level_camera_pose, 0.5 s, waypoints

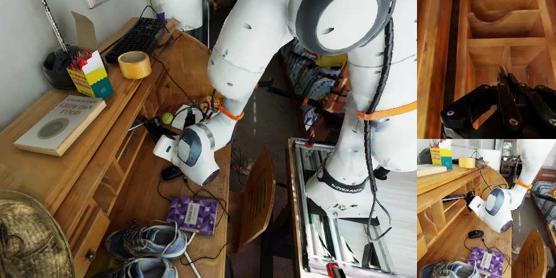R -234 502 572, -71 -1 70, -4 100 -3, 10. Camera 925, 0 72 69, 100 0 0
R441625393429499570496600497010

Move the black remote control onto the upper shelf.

R439627393430500571498600498000
